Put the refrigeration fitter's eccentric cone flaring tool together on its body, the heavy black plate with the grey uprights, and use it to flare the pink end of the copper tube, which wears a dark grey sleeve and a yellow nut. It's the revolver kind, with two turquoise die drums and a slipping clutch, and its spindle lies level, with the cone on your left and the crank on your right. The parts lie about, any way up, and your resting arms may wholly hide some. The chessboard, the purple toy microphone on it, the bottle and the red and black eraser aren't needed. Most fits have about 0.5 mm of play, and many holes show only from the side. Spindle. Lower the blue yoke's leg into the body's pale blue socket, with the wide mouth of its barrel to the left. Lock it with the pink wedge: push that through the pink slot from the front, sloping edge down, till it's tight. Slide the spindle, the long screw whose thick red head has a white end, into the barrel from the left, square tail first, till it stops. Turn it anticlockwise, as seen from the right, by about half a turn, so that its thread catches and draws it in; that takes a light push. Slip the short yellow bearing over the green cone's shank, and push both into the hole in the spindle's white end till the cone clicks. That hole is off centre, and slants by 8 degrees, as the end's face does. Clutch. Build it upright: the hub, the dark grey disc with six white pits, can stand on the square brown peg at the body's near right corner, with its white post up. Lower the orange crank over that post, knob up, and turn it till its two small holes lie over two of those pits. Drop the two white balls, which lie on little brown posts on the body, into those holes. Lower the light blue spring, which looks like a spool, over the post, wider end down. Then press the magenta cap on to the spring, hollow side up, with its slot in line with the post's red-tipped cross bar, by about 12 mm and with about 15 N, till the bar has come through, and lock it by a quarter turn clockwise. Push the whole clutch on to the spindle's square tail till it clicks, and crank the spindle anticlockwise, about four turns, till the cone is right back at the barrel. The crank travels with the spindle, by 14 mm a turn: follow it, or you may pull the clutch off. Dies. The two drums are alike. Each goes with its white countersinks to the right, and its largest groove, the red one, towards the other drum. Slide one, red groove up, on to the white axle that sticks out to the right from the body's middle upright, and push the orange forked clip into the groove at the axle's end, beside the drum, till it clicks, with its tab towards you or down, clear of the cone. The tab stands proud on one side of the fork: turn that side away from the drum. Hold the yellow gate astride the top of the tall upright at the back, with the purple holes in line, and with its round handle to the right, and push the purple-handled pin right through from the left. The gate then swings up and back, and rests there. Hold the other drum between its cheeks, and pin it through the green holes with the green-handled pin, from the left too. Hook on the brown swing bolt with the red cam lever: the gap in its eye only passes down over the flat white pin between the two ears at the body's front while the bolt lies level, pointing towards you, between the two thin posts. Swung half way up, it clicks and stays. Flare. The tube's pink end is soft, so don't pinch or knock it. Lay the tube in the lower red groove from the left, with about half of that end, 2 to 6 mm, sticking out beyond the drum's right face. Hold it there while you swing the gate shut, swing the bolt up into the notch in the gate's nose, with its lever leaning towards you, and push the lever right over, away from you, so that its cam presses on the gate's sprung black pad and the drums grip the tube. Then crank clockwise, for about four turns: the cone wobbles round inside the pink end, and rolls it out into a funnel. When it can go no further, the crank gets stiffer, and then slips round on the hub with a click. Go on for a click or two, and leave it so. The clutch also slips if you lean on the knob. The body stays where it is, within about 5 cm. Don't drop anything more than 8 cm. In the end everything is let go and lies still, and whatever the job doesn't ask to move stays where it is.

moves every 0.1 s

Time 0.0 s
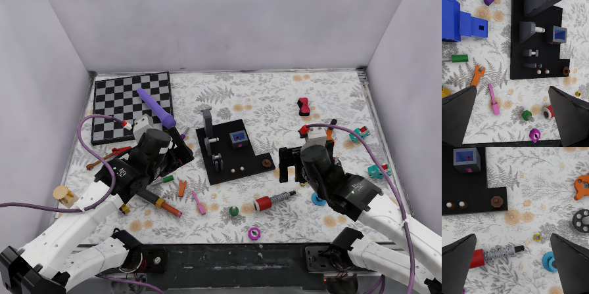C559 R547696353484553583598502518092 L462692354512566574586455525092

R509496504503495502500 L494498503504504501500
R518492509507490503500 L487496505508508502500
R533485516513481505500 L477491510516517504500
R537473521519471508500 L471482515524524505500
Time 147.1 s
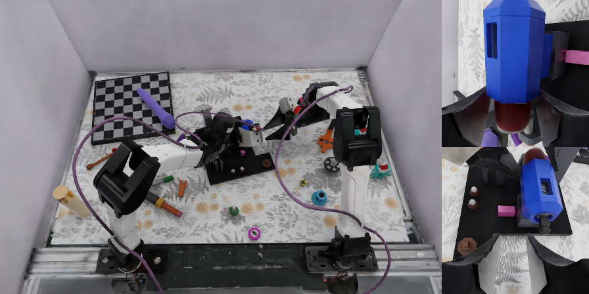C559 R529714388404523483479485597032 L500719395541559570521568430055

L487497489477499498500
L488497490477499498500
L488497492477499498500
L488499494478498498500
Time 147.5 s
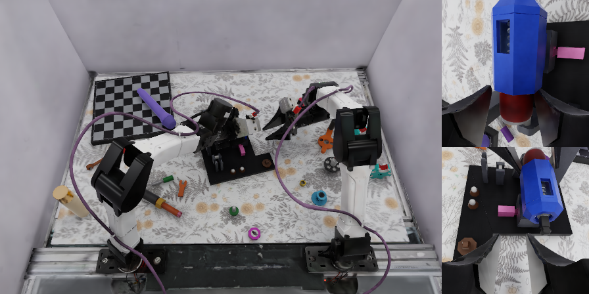C559 R529714388404523483479485597032 L499717394545571554524548416055

L489505492477499499500
L490508491478499500500
L490507491481500500500
L491506491485500501500
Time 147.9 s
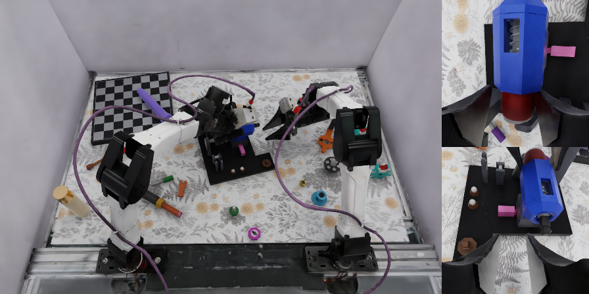C559 R529714388404523483479485597032 L499717394548578540527531409055

L491506491490500502500
L491505491493500503500
L490506492495500503500
L490506492496500504500
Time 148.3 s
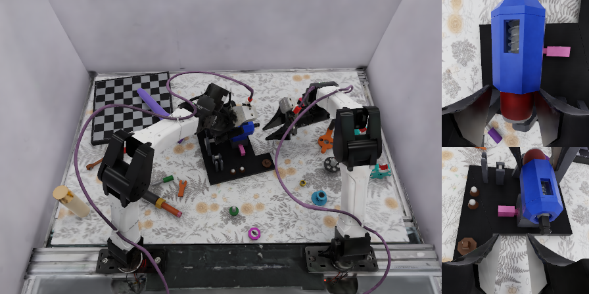C559 R529714388404523483479485597032 L499717393550579537527527407055

L490506493496500504500
L490506494497500504500
L492504496498500503500
L495502498
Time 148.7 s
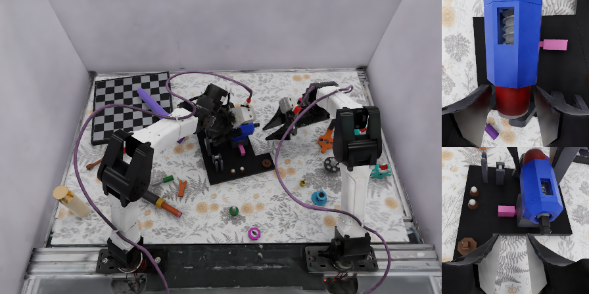C559 R529714388404523483479485597032 L497718392548581534527524407055

L497501499
hold
hold
hold
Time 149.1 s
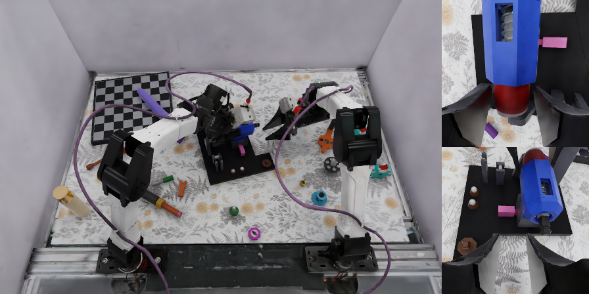C559 R529714388404523483479485597032 L497719392547581534526524406055

L499499501501500501471
L499500500501500501471
L500499500501500501479
L499500500501500500486
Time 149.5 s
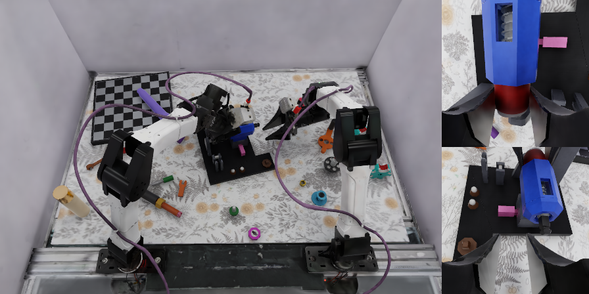C559 R529714388404523483479485597032 L497719392547581534526524406040

L499499500501500500486
L499500500501500500486
L502499500503500501490
L504499500506500501490
L504498501512500502490
L504497502518500503490
L505497503522500504490
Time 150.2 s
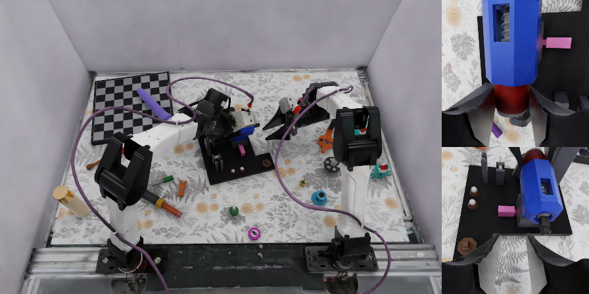C559 R529714388404523483479485597032 L497719392546579540526531409040

L504496503524500504490
L504496503524499504490
L504496503524499505490
L504496503524499505490
